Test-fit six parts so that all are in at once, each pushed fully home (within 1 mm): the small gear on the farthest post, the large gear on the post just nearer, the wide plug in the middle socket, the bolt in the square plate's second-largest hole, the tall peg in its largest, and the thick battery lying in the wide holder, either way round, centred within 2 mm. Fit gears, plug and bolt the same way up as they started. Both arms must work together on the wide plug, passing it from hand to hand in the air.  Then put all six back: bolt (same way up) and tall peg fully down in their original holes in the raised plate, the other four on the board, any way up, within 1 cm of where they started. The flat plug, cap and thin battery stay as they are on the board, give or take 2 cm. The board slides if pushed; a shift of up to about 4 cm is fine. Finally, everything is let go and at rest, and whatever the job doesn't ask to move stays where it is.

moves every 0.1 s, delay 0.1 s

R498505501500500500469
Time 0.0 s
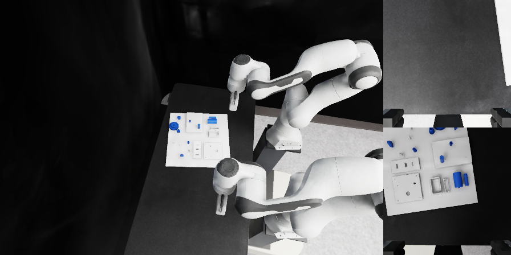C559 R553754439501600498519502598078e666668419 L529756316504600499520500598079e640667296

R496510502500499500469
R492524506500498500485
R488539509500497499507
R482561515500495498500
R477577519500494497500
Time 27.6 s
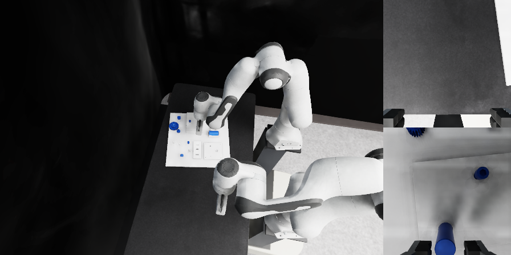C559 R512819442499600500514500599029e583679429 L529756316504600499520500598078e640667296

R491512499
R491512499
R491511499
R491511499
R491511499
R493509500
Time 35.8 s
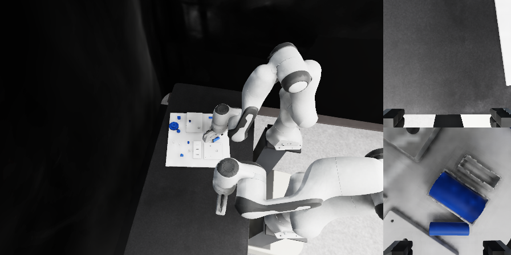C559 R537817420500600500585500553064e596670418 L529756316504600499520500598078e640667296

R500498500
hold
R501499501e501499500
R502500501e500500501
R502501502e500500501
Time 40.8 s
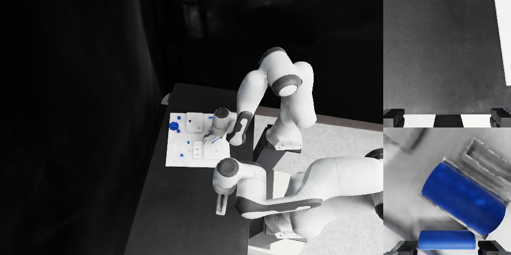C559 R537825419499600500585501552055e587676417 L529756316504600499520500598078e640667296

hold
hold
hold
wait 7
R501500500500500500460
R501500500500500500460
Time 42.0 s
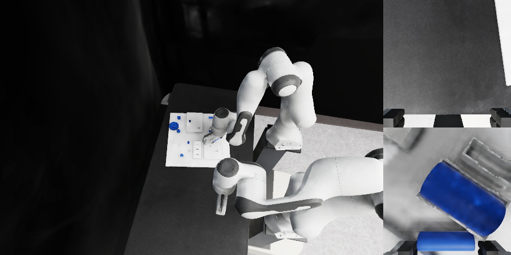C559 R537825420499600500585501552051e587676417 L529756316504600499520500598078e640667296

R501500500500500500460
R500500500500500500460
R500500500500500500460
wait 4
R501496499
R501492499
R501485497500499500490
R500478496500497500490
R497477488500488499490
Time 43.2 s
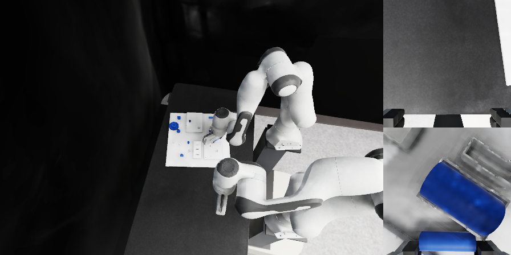C559 R537825420499600500585501552048e587676417 L529756316504600499520500598078e640667296

R495477481500479499490
R492480474500470499490
R489484470501464499490
R486488467501461499490
R484490466501460499490
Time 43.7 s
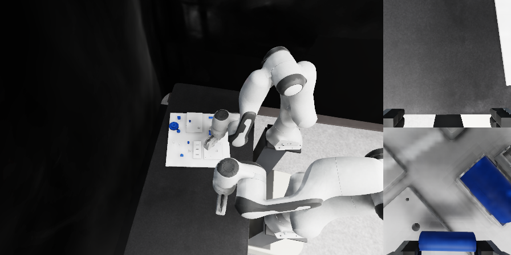C559 R535821412498600499566501575048e590674416 L529756316504600499520500598078e640667296

R483491467501461499490
R483492470502462499490
R485497476502468498490
R486502481502473498490
R489507488502482498490
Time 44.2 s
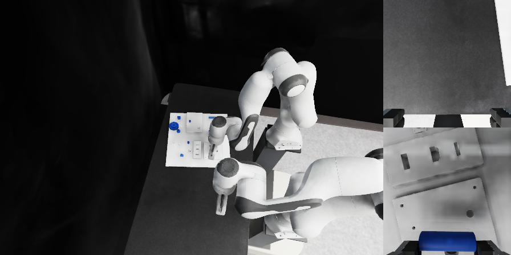C559 R531819401498600498525502597048e590674414 L529756316504600499520500598078e640667296

R491512494502489498490
R492512499502494498490
R492509501502496499490
R492506501502497500490
R491504501502497500490
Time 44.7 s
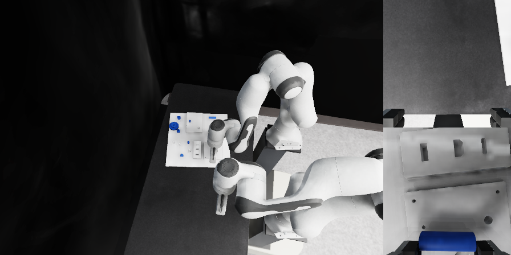C559 R530822398500600498515502599048e588676413 L529756316504600499520500598078e640667296

R492502502502497500490
R491502502502498501490
R492502502
R492502502
R492502502
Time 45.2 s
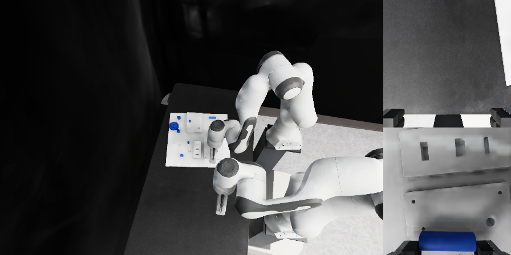C559 R530822398500600498514502599048e587676413 L529756316504600499520500598078e640667296

R492501502
R493501502
R495501501
R498501500
hold
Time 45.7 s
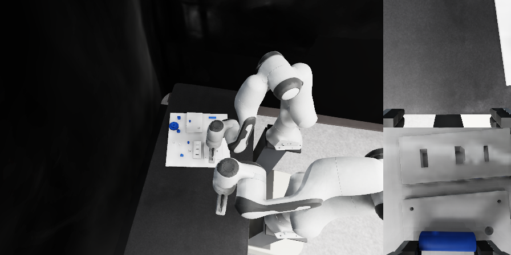C559 R528823399499600500512500599048e586677413 L529756316504600499520500598078e640667296

hold
hold
R501500499500500499516
R501500499500500499516
R501500499500500499515
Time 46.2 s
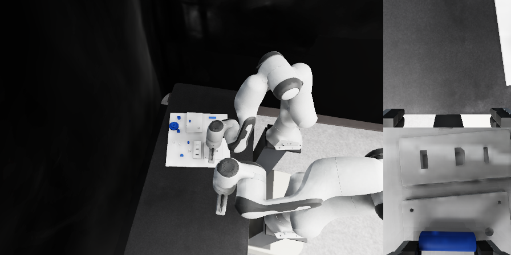C559 R528823399499600500513500599054e586677413 L529756316504600499520500598078e640667296

hold
hold
hold
hold
hold
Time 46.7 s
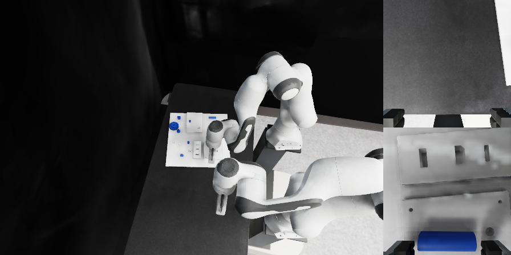C559 R528823399500600500513500599060e586677413 L529756316504600499520500598078e640667296

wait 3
R501494500
R501489500
R500479500499498501500
R500470500499497501500
R501469502496489505474
R502472506493481509474
R505480511490474512488
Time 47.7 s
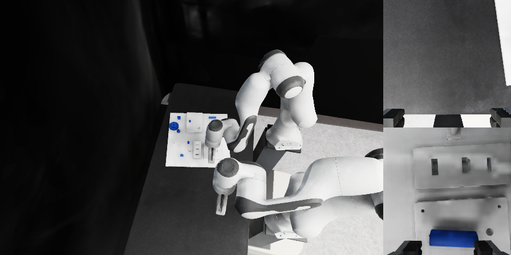C559 R526818397498600499507502600036e589675415 L529756316504600499520500598078e640667296

R508487516488470515509
R509492518488469516500
R509494518488468517500
R507497517488468517500
R505500513487467517500
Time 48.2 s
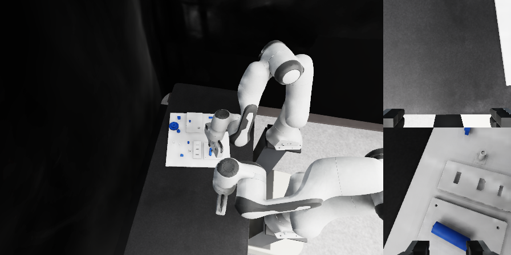C559 R527814399486597481467514593033e590674432 L529756316504600499520500598078e640667296

R504503510486466518500
R503503507485466518500
R503503505484467518500
R502502502483467518500
R501500501483467518500
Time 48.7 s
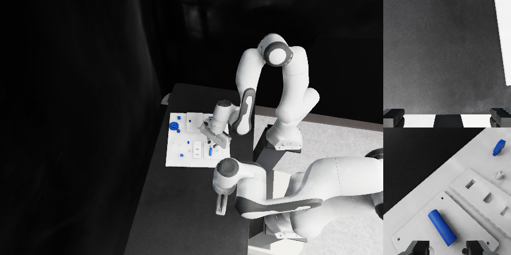C559 R528814404481590460428515568033e592683460 L529756316504600499520500598078e640667296

R499499500483466517500
R496498501483467517500
R495496501483468517500
R494499498484473516500
R494502495486477514500
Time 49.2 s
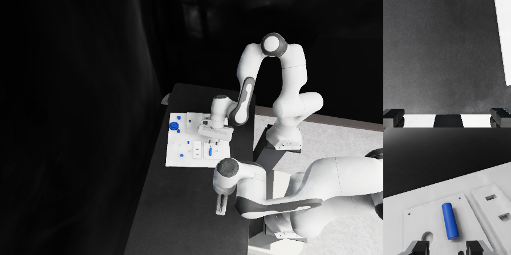C559 R530815407488579440405508529033e602700487 L529756316504600499520500598078e640667296

R495506492489485510500
R496507490493491507500
R497505492496495505500
R499503495498496504500
R499502497500497503500
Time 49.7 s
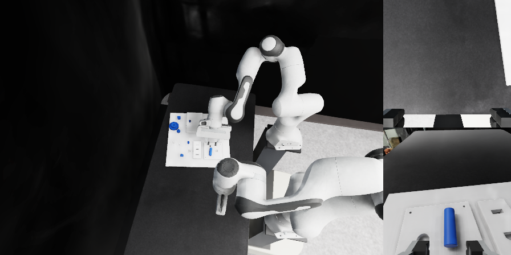C559 R528816406491571430401503515033e607715496 L529756316504600499520500598078e640667296

R499502498500497503500
R499502498500497503500
R500502498500497503500
R500502499500498502500
R500502499
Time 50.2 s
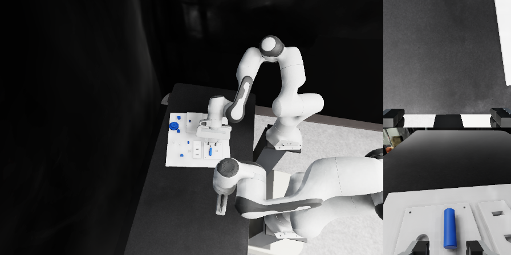C559 R528817405491571430401501513033e607715496 L529756316504600499520500598078e640667296

hold
Re500504501
R498500499e500503501
R498499499e500502501
Re500501500
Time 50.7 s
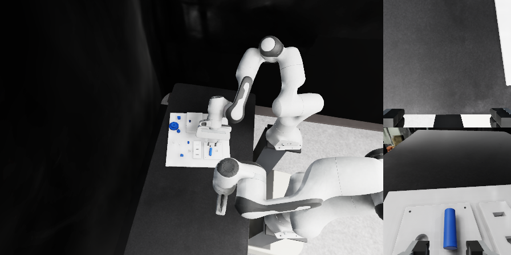C559 R528817405491571430401500512033e606716497 L529756316504600499520500598078e640667296

hold
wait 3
R499503497
R497506493499502500500
R497510489
R496513486
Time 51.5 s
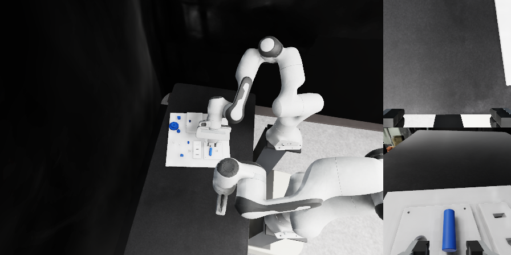C559 R528818404491571430401500512033e605717496 L529756316504600499520500598078e640667296

R496513486
R496511487
R496508491
R496505494
R496503498
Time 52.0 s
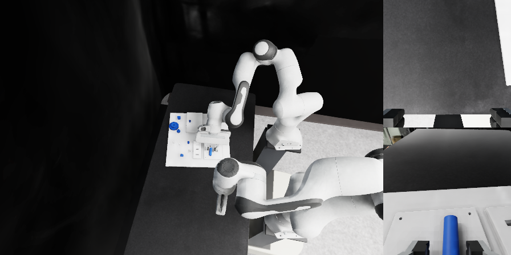C559 R528822399492570429401500512033e599720495 L529756316504600499520500598078e640667296

R497502499
R497501500
R497500500
R497500500
R497499501
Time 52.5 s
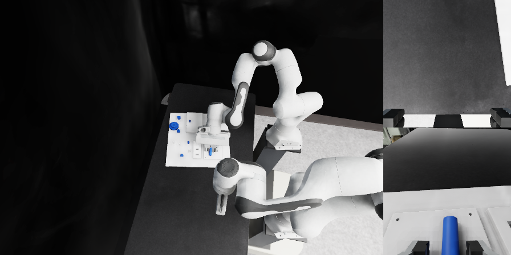C559 R527823399492570429401500512033e598720494 L529756316504600499520500598078e640667296

R498500500
hold
R500500500500500500467
R500500500500500500467
R500500500500500500483
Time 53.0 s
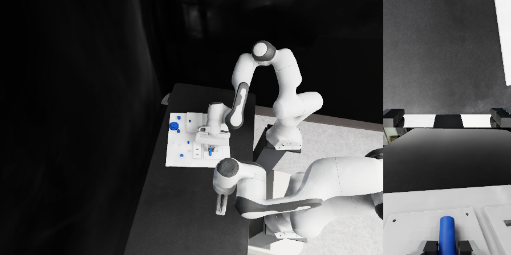C559 R527823399490570429401500514016e598720494 L529756316504600499520500598078e640667296

R500500500500500500486
R500500500500500500486
R500500500500500500486
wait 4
R500495500
R500489500
R501478500502501499490
R501467501503501499490
R505466504510506496490
R511470507517510492490
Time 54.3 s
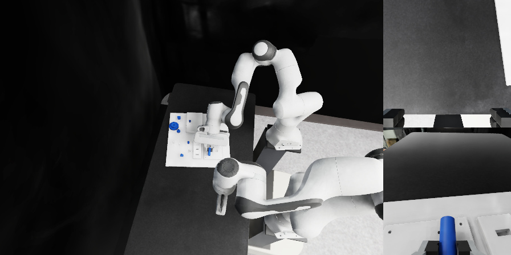C559 R524818397488569429401500517015e597718493 L529756316504600499520500598078e640667296

R518479510525514488490
R521486511531516487490
R520489511535518486490
R518490513537519486490
R515489516538519487490
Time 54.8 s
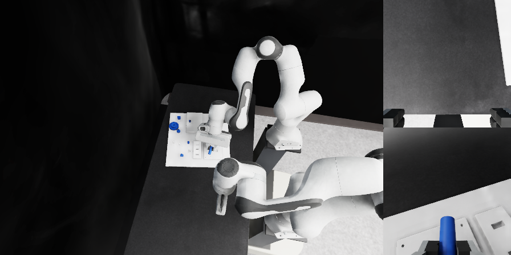C559 R527813396489585449408511538015e593694473 L529756316504600499520500598078e640667296

R513488518537520488490
R514488520535521487490
R514488520533521486490
R512488519530521484490
R509489517527521482490
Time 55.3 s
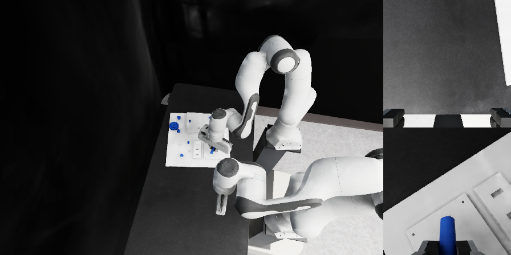C559 R530812397498599485420508559015e591675442 L529756316504600499520500598078e640667296

R507491514523520479490
R507493511520520477490
R507495508517520475490
R507498503515521473490
R507503499513521472490
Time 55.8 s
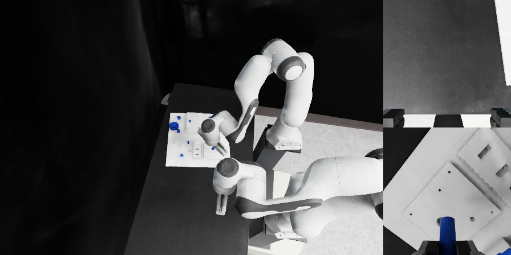C559 R532809401523596514437504578015e591673432 L529756316504600499520500598078e640667296

R507506496512522471490
R507507494511522471490
R507507493511522470490
R506506492511521472490
R505505491511520473490
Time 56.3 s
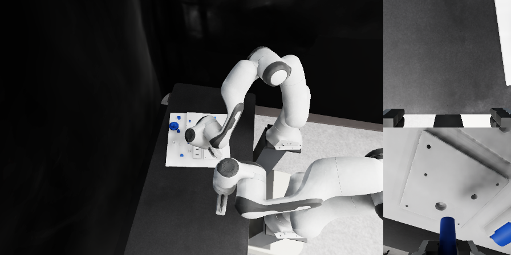C559 R534811403556580523460502591015e579683432 L529756316504600499520500598078e640667296

R504508490507516478490
R503510490504513483490
R503509490501509489490
R503505490499506492490
R503498491498505494490
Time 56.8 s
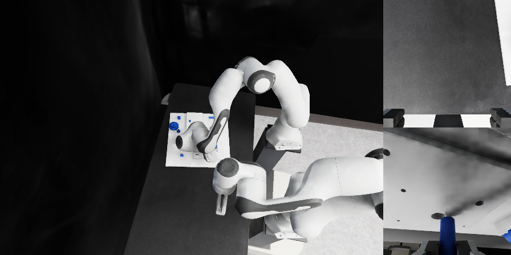C559 R535817403573565522473497596015e568695432 L529756316504600499520500598078e640667296

R503493491497504496490
R503493491497504496490
R503493491497504496490
R503493491497504496490
R503493491497504496490
R503493493497503497490
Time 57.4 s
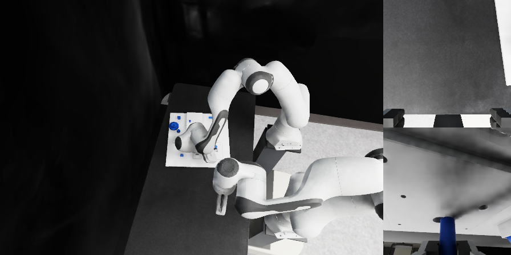C559 R535818402574564521475498597015e566697432 L529756316504600499520500598078e640667296

R502494496498501498490
R501496498
R501497500
R501498500
R501498501
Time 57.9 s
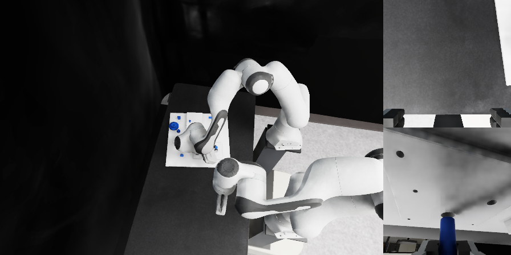C559 R535817401576562518477500597015e566697432 L529756316504600499520500598078e640667296

R501498501
R501498501
R501498501
R501498501
R501498501
R501498501
R501498501
R501498501
R501500502
R503501503499500502490
R503502503
R503503503
